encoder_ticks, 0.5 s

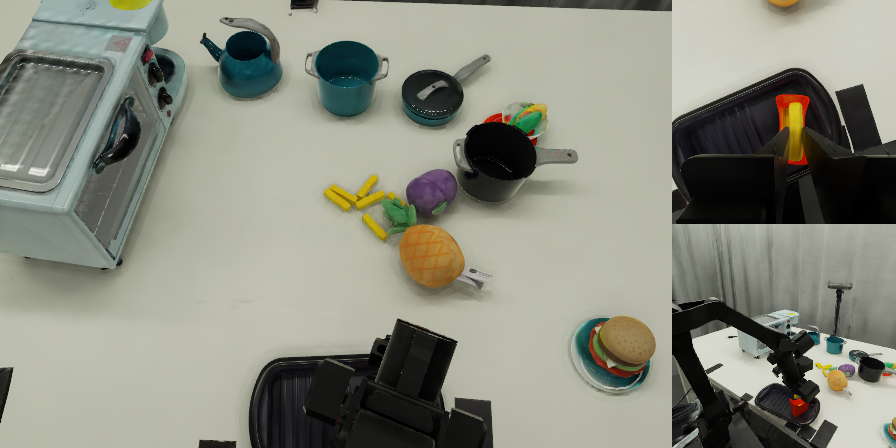R joints -5 80 43 -31 0 -1, 292 -24 99, 37 -2 -93, -7 -100 0, 10. Camera 149 2 769, 47 15 -87, 30 -95 0
1994,2954,2532,1696,2045,2040,10

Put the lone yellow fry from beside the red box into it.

1995,2985,2468,1803,2046,2040,7
